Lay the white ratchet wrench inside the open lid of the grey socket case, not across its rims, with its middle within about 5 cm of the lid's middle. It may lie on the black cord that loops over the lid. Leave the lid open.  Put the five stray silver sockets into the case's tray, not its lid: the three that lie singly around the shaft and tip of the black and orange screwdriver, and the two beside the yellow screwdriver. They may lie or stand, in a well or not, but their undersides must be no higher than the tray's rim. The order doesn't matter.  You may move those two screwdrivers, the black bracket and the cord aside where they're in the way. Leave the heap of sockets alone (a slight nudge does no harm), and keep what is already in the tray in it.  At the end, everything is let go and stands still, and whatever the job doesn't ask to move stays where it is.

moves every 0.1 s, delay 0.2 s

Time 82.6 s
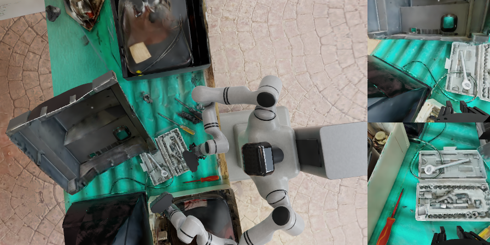C586 R508850234476596488454499589027e520781294 L470826184462591517577521560021e542770143

hold
hold
hold
hold
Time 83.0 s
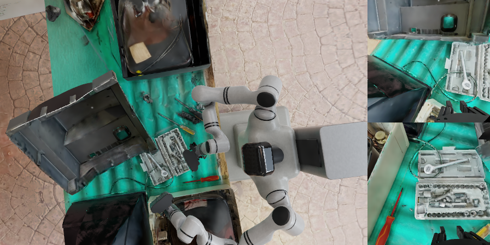C586 R509849235476596488453499588027e520780295 L470826184462591517577521560021e542770143

hold
hold
hold
hold
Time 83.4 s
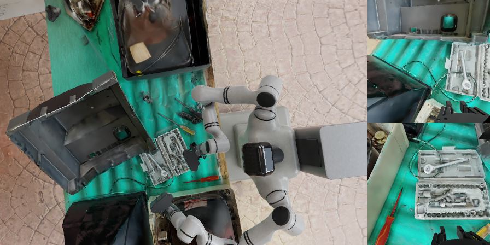C586 R509849235476596489454499589027e520780295 L470826184462591517577521560021e542770143

hold
hold
hold
hold
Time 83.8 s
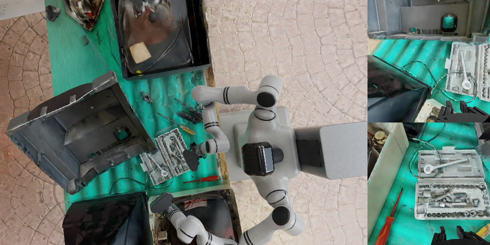C586 R508849235476596488454499589027e520780295 L470826184462591517577521560021e542770143

done
